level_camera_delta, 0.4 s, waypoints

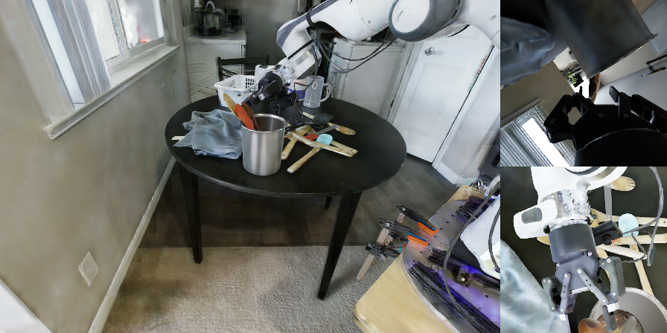R 0 262 744, -54 24 -81, 60 -56 -57, 66. Camera 456, 1 55 83, 100 -2 0

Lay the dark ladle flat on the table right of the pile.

R500502497504502501501
